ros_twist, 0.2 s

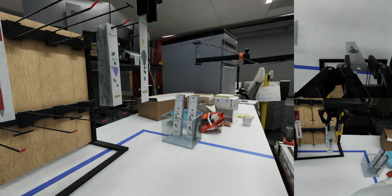R 357 134 395, -1 0 -100, -9 100 0, 32. Camera 191 398 267, 54 -83 -13, -84 -54 -2

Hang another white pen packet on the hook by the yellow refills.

twist: {linear: {x: 0.000, y: 0.001, z: -0.002}, angular: {x: 0.00, y: 0.00, z: 0.00}}
gripper: {position: 0.000}
